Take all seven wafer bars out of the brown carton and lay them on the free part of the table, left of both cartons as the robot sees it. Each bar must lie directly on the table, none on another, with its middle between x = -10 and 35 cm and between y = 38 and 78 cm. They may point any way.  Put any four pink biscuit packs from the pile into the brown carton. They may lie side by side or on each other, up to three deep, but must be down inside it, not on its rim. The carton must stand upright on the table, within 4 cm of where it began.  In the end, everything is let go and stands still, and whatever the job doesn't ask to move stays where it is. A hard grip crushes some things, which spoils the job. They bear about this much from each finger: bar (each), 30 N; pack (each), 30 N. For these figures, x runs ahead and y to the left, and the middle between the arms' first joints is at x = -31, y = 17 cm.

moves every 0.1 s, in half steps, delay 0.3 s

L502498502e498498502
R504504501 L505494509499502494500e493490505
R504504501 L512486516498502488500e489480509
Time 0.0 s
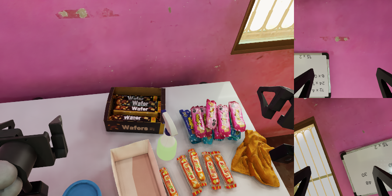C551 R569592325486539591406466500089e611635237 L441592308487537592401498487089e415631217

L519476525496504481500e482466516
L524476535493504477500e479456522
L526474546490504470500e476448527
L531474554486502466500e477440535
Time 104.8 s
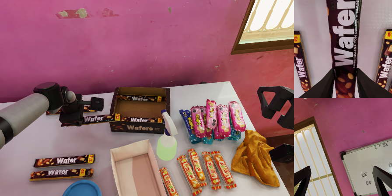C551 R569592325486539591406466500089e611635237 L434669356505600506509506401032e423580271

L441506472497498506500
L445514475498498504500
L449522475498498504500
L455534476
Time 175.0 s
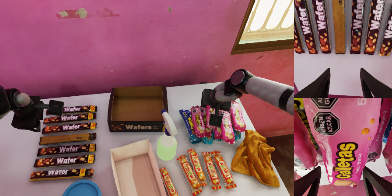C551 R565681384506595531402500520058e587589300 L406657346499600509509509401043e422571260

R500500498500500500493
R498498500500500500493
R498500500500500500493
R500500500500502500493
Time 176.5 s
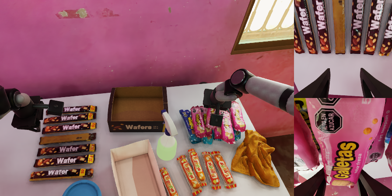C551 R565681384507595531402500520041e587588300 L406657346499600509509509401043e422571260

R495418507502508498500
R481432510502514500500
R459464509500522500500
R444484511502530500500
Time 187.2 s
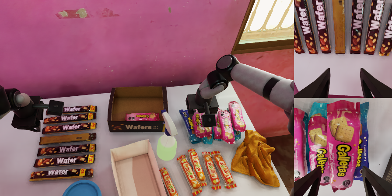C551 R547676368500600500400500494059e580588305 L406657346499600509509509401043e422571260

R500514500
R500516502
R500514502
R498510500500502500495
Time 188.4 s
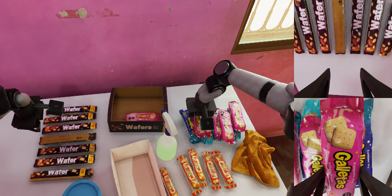C551 R547681368500600500400500495045e579591306 L406657346499600509509509401043e422571260

R502500500500500500495
R500500500500500500495
R500502500500500500506
hold
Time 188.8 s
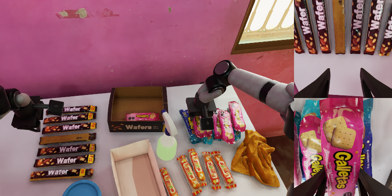C551 R547681368500600500400500495041e579591306 L406657346499600509509509401043e422571260

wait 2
R500488500
R500474500
R498440500
R501412504
R496410514504508499500
R485424520506516501500
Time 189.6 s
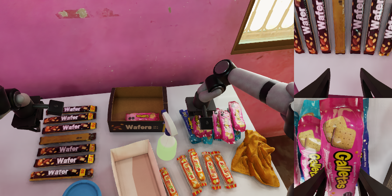C551 R546679368499600500400499495041e579590305 L406657346499600509509509401043e422571260

R472452527506528503500
R463468534507534505500
R457478535507536505500
R450478532507536505500
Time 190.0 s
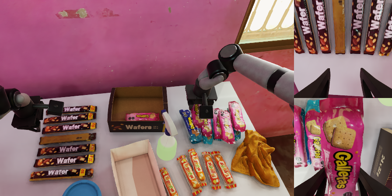C551 R543664370497600502400497503041e579583303 L406657346499600509509509401043e422571260

R448476532507534505500
R448476530507534505500
R452476532507536507500
R450478530507534507500
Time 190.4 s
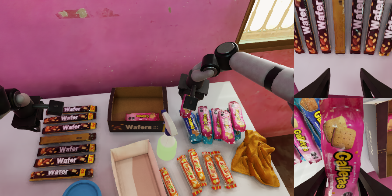C551 R535660378494599509405492529041e577581303 L406657346499600509509509401043e422571260

R450478530507534505500
R446478527507534505500
R444480525505536507500
R447482523505536507500
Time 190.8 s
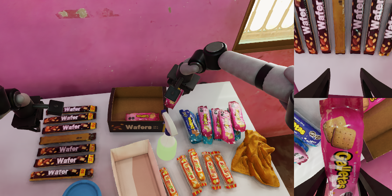C551 R526657385492598517416484552041e573580304 L406657346499600509509509401043e422571260

R447490517503536506500
R446494515501534506500
R442500509499534508500
R445506503497536508500
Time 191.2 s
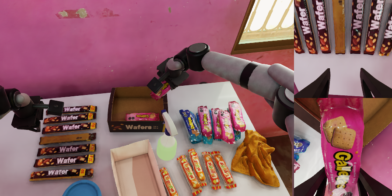C551 R517655391494597524434478572041e567580306 L406657346499600509509509401043e422571260

R450522496495538505500
R448526493493538507500
R443528489493536509500
R443528487493536507500
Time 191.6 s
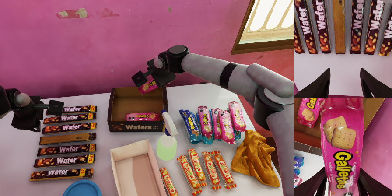C551 R508655394497596527456475586041e559582309 L406657346499600509509509401043e422571260

R451534488493532507500
R455538488493526507500
R469548492495518505500
R479554493498512504500
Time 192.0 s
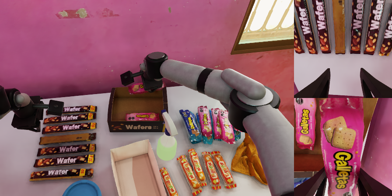C551 R500661393500597524481477595041e549587311 L406657346499600509509509401043e422571260

R489558495
R496558499
R498556502
R496550501
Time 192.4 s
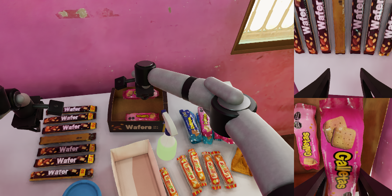C551 R494671391499598521493479598041e541594312 L406657346499600509509509401043e422571260

R492536499
R492526499
R494522501
R496520501
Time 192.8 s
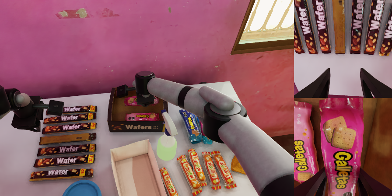C551 R495682391500598521495479598041e539600312 L406657346499600509509509401043e422571260

R496518499
R496512501
R496508503
R496510503
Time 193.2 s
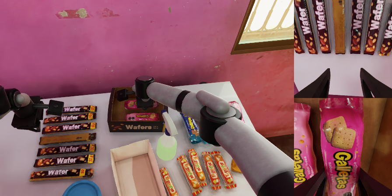C551 R495687391500598521495479598041e538603312 L406657346499600509509509401043e422571260

R494512501
R496510501
R494502501
R496496501
